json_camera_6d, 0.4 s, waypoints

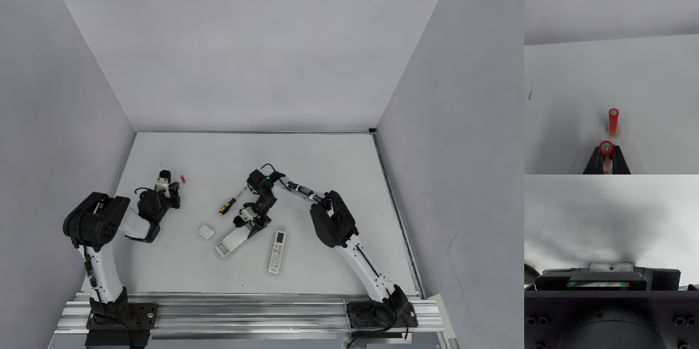R -63 203 1008, -56 79 26, 68 62 -39, 54. L -339 43 1078, 19 -59 78, 98 16 -12, 9. Camera 964, 0 -56 -83
{"right": {"position": [-0.063, 0.203, 1.008], "rotation": [0.471, 0.040, 0.881, 0.682, 0.617, -0.392], "gripper": 0.054}, "left": {"position": [-0.339, 0.043, 1.078], "rotation": [0.058, -0.790, -0.611, 0.980, 0.161, -0.116], "gripper": 0.009}}

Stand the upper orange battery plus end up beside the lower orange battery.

{"right": {"position": [-0.062, 0.202, 1.010], "rotation": [0.468, 0.039, 0.883, 0.678, 0.625, -0.387], "gripper": 0.013}, "left": {"position": [-0.340, 0.055, 1.090], "rotation": [0.069, -0.806, -0.588, 0.980, 0.165, -0.110], "gripper": 0.002}}
